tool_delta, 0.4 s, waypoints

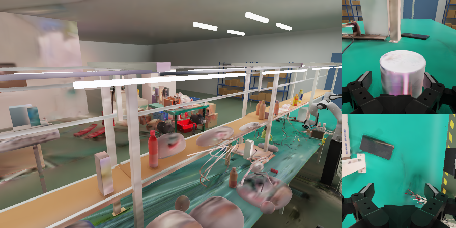R 2798 849 3265, -1 100 2, 64 2 -76, 85. L 2476 1138 3162, 61 23 76, 78 1 -63, 85. Camera 1160, 0 27 96, 100 0 0

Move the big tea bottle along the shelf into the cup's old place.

L618496423511498495501
